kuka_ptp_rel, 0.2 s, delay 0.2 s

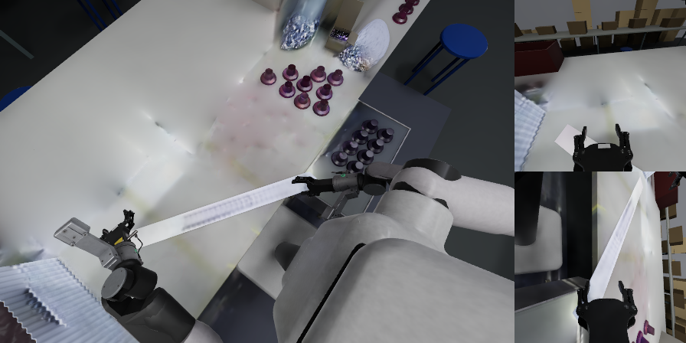R joints -83 24 20 -133 -53 -18 11, 159 -229 44, 64 36 -68, 74 -4 68, 69. L joints -13 21 9 -104 -29 58 11, 570 234 156, 81 -8 -59, -12 -99 -4, 70. Camera 195 7 805, 17 -24 -96, -81 -58 0

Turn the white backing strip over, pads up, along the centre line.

R: PTP_REL {A1 2.54, A2 -5.00, A3 -2.85, A4 5.73, A5 -7.11, A6 -0.70, A7 -11.35}
R: GRIP(69.7)
